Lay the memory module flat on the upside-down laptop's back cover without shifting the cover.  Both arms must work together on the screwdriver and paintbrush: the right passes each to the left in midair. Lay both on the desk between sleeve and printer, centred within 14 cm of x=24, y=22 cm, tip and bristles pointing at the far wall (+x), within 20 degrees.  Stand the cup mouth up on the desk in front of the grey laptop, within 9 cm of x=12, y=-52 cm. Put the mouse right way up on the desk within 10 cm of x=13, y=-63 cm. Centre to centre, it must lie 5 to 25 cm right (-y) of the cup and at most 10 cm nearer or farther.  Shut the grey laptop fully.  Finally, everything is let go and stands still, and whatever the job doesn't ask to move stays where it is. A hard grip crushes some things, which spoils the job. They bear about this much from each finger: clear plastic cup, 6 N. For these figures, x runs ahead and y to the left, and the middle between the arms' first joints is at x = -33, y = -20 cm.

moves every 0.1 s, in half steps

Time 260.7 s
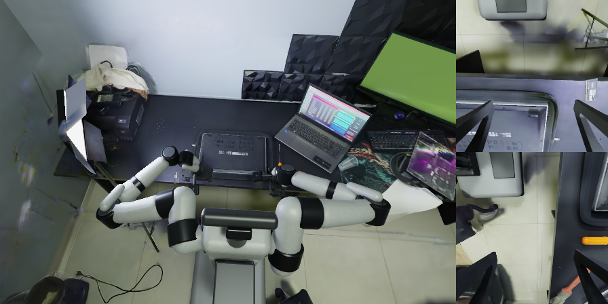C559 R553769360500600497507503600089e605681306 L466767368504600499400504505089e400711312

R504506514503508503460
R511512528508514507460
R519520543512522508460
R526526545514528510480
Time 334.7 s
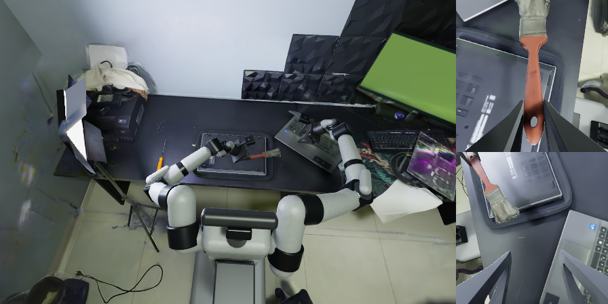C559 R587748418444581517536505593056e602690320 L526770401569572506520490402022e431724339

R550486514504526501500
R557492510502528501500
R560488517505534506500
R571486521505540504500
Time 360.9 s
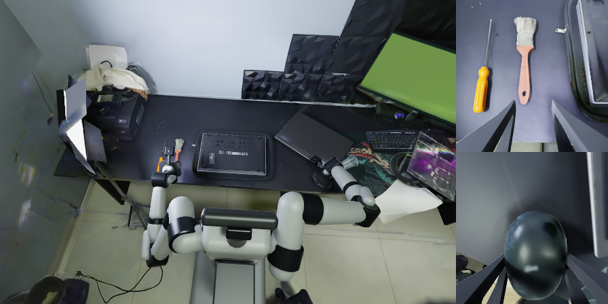C559 R622797382504599511583490555059e606696309 L432779397504572569600499495040e431756286

R496498499
hold
hold
hold
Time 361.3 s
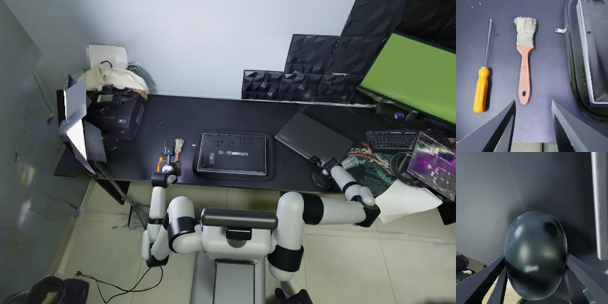C559 R621797382504599511583491556059e606696309 L432779397504572569600499495040e431756286

hold
R502504499
R502508499
R502508501
R502510501
R501512502
R499512504
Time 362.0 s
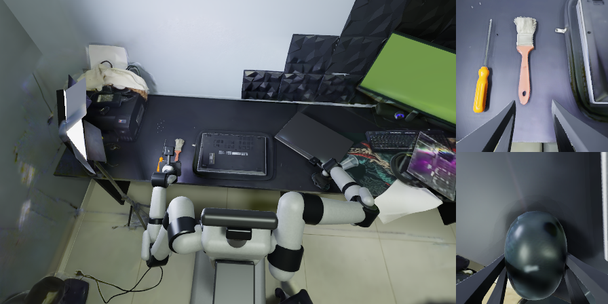C559 R621799381504599510583491555059e606697309 L432779397504572569600499495040e431756286

R501510504
R500500500
R500500500
hold
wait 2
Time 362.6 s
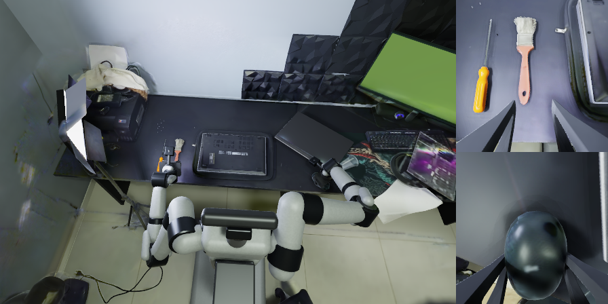C559 R622799381504599510583491555059e606697309 L432779397504572569600499495040e431756286

R501498502500500500516
R501496502500500500516
R499490502500500500514
R502482501
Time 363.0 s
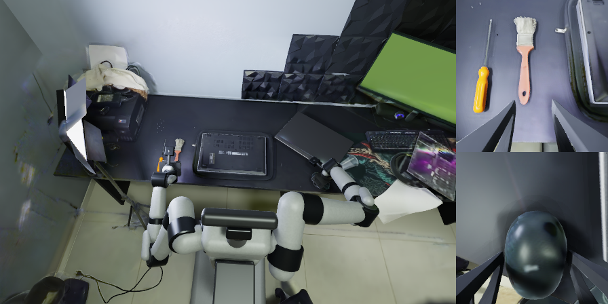C559 R622798381504599511583491555073e606697309 L432779397504572569600499495040e431756286

R511458505506508502500
R521440508510516503500
R538436513514526502500
R546438520518532503500
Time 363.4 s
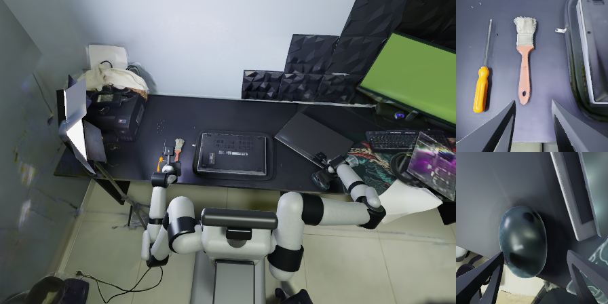C559 R625788383502598518589490544073e608692306 L432779397504572569600500495040e431756286

R545452517520532504500
R544462513520532504500
R548470514520532504500
R548474514519534506500
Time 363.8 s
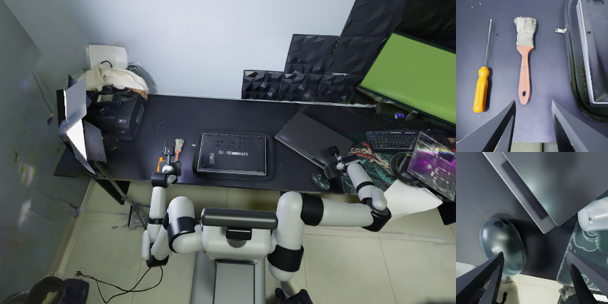C559 R633780387504595531597489521073e609689304 L432779397504572569600500495040e431756286

R544478515519534506500
R542480514519532506500
R542484512519532506500
R542484512520532504500
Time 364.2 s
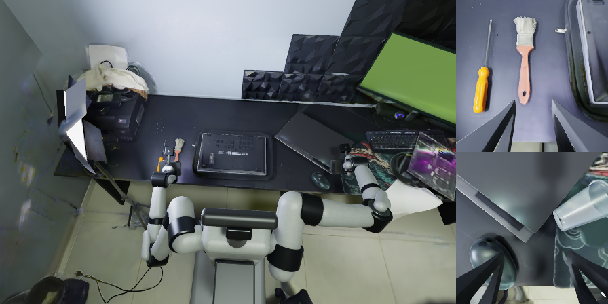C559 R640777391509590543600492497073e609689303 L432779397504572569600500495040e431756286

R540488512520532504500
R538490513521532506500
R538494511521534506500
R537496509519534506500
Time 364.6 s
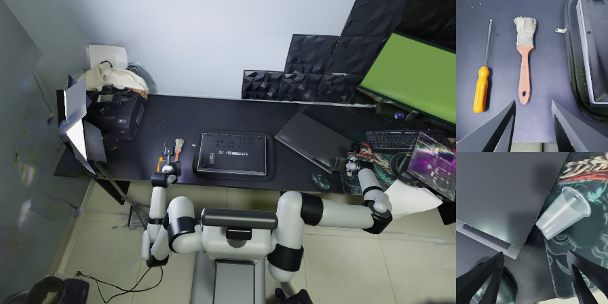C559 R647775394516583553596499473073e610690302 L432779397504572569600500495040e431756286

R535500510519532506500
R534502512519532506500
R530508511519532506500
R521514512521532508500
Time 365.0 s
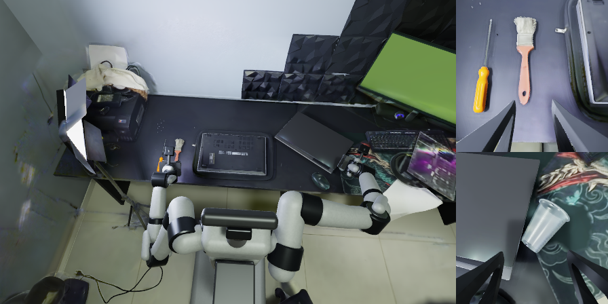C559 R654775396526576559588507452073e610693303 L432779397504572569600500495040e431756286

R519516512521532508500
R524516511521532508500
R524514511521532508500
R524516511519532506500
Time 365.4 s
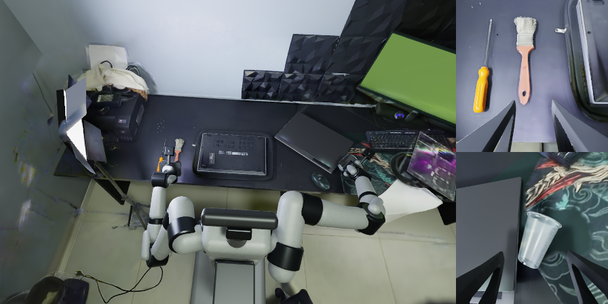C559 R659777398537568563574519436073e609698304 L432779397504572569600500495040e431756286

R521516512519532506500
R519516512521532508500e487522523
R510512507513518506500e490508520
R507504510509514505500
